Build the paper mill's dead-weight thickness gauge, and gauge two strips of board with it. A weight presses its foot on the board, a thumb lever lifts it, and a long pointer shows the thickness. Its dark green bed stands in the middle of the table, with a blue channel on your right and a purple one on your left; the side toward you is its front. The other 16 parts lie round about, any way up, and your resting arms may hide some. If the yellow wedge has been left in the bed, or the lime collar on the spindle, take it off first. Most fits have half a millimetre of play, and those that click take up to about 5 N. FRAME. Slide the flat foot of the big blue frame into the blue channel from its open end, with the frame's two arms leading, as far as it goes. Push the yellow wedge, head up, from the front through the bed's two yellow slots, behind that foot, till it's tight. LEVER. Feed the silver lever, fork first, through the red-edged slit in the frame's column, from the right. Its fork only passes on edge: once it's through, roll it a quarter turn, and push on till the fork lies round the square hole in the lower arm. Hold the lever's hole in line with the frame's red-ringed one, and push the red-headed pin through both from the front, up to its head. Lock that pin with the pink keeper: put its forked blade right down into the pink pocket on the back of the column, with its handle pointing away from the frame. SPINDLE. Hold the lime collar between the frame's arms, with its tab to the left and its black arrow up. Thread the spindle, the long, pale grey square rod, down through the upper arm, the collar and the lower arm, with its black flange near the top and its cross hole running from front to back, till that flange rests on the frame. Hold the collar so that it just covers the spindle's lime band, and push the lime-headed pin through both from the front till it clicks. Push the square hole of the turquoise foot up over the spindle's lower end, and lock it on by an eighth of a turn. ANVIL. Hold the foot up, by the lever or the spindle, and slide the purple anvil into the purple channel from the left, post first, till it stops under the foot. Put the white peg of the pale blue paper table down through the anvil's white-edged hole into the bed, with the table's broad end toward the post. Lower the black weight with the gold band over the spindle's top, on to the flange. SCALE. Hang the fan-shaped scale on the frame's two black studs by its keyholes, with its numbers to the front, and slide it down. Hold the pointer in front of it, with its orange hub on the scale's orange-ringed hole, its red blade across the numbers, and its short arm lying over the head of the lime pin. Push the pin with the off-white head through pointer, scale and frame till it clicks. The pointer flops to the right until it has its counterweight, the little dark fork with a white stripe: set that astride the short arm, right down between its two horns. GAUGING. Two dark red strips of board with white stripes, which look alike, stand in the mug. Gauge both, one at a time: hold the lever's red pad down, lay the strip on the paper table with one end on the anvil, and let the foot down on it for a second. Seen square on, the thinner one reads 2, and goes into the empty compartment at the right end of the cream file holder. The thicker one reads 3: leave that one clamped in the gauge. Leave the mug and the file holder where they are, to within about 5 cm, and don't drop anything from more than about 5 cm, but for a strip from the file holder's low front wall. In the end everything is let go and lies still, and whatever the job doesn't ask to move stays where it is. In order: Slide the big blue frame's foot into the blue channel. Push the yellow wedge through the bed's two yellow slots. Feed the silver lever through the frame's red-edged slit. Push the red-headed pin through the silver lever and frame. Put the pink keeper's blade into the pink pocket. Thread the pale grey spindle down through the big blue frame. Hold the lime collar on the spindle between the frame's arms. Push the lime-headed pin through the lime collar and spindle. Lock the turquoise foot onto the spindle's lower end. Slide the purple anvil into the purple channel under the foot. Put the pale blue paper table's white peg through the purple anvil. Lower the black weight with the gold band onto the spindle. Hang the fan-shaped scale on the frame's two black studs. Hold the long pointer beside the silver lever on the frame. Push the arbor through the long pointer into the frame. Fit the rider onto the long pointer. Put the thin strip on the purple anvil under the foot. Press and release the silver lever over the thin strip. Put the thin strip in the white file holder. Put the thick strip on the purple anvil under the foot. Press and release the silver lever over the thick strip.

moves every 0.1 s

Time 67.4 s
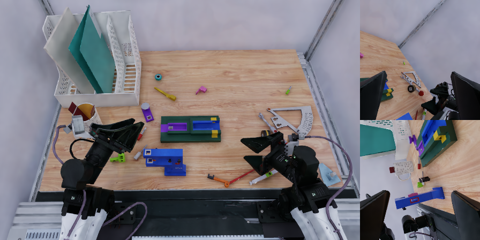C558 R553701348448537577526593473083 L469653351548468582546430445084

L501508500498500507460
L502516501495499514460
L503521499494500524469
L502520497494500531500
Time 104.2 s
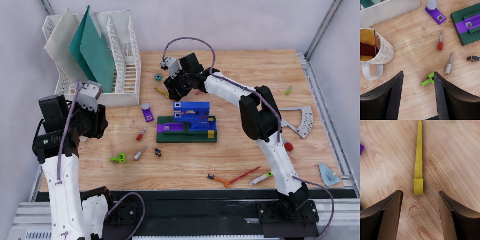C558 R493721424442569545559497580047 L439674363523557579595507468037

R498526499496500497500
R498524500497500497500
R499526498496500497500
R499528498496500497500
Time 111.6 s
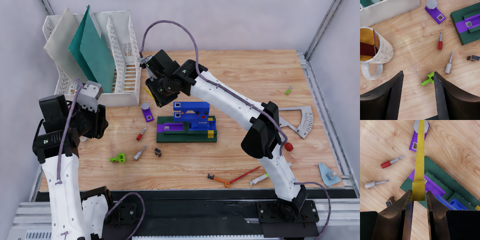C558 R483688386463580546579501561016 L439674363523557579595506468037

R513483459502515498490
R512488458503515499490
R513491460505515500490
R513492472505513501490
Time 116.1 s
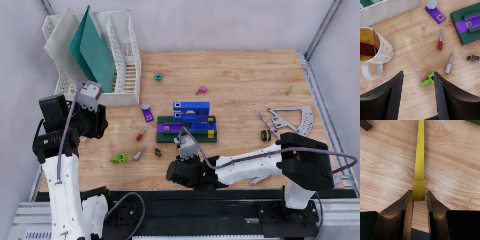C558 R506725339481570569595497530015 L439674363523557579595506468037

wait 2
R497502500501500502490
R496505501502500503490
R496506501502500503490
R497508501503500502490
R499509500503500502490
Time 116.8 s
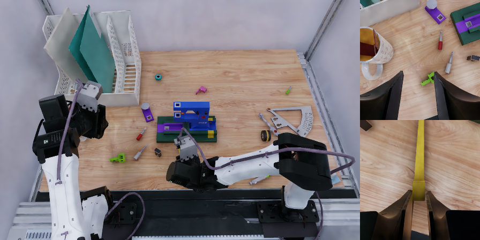C558 R506727340481569569595497530015 L439674363523557579595506468037

R499508500503500502490
R500508499502499501490
R499508499
R499506499
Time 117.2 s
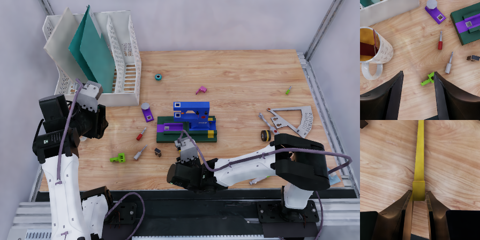C558 R507729339481569570595497530015 L439674363523557579595506468037

R499504499
R499503499
R499503499
R499503499
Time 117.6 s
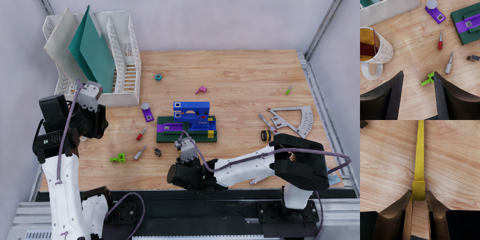C558 R506729340480568570595497530015 L439674363523557579595506468037

R500503499
R500503499
R500502499
R501503499
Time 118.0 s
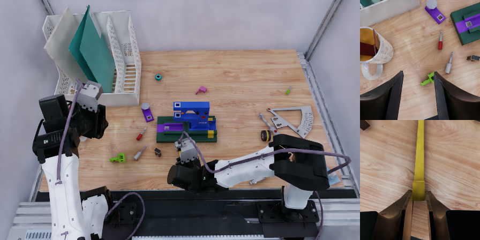C558 R506729340479567571595498530015 L439674363523557579595506468037

R501503498
R501503498
R502503498
R502502498
R503503498498500498514
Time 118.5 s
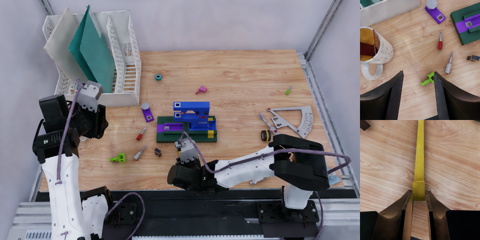C558 R506729340479567571595498530015 L439674363523557579595506468037

R504503498498501498514
R508497493499501498513
R511489489
R512482482
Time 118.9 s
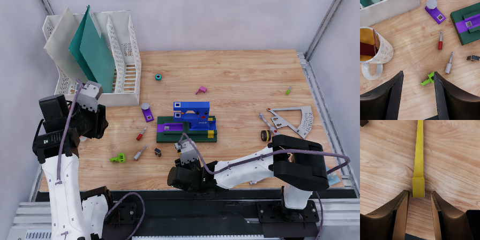C558 R507730338480567571595496531028 L439674363523557579595506468037

R514475478
R509472483502502502500
R504470490504503504500
R499474498508505507500
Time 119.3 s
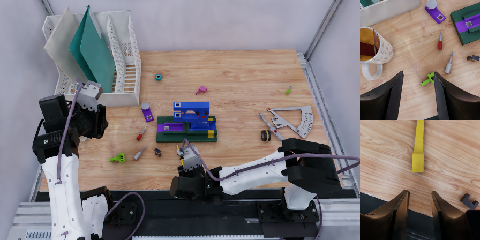C558 R510726331479568570594495533028 L439674363523557579595506468037

R497477504512505508500
R495479505517506510519
R496480505522506512519
R496483502525506514514
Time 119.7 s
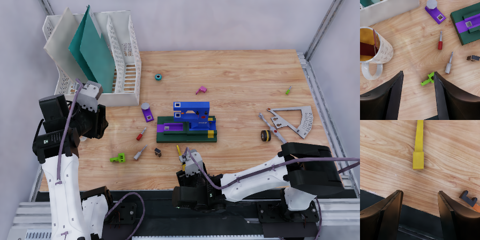C558 R510725330477559578595495532047 L439674363523557579595506468037

R497487501527506515500
R497491500525505514500
R498492500523505514500
R497490501518504513500
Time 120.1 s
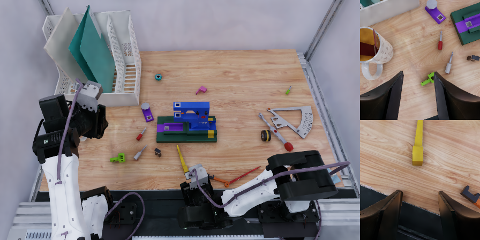C558 R511728328473540587595494532047 L439674363523557579595506468037

R496488502515504512500
R496488503511504510500
R496489503509503508500
R496490504506503507500
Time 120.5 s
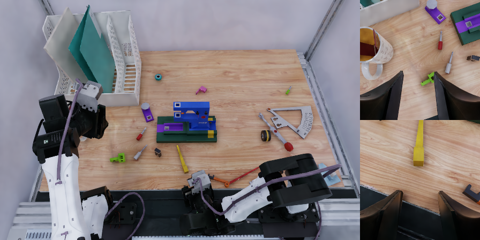C558 R511728327471532590595496531047 L439674363523557579595506468037

R496490505505502506500
R495490507504502505500
R495490509504502504500
R495491511504502503500
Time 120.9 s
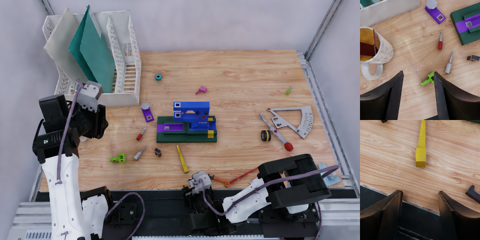C558 R510728327470530590595499532047 L439674363523557579595506468037

R495492514504503502500
R498493514503503501500
R499494514503504501500
R500494510502503502500
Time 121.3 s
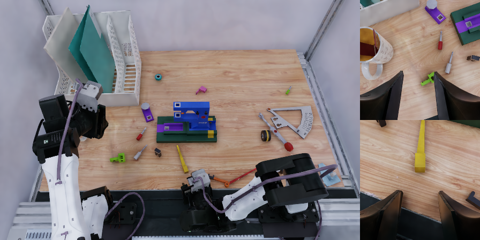C558 R509728330470529591595498531047 L439674363523557579595506468037

R499494507502503502500
R499494506502502502500
R498493506502502502500
R498493506502502502500
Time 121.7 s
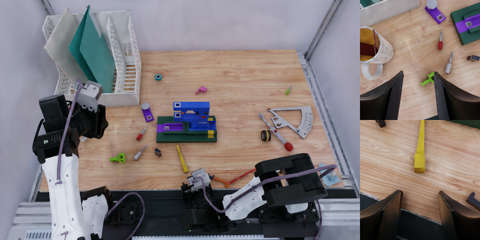C558 R509728330470529591595498532047 L439674363523557579595506468037

R499493506502503502500
R499493505502503501500
R499494503
R498494502
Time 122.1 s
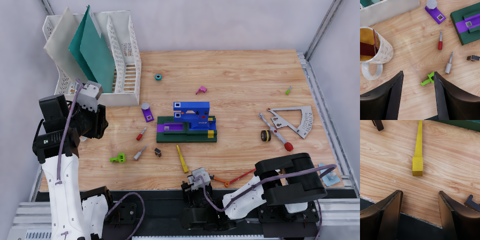C558 R510728331472527592595498530047 L439674363523557579595506468037

R498495501
R497496500
R497497500
R498498500
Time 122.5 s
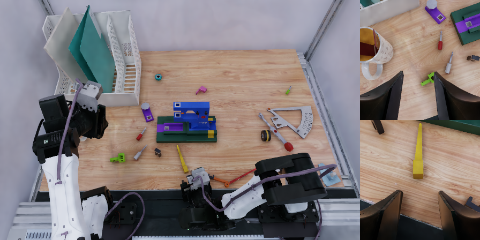C558 R509727332472526592596498529047 L439674363523557579595506468037

hold
hold
hold
R498499501499499502500
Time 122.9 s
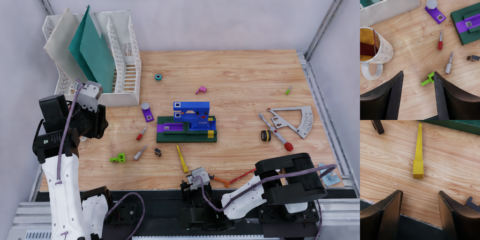C558 R509727332473526592596498529047 L439674363523557579595506468037

R496498503
R495498505
R494498506499498502500
R494499506498497502500
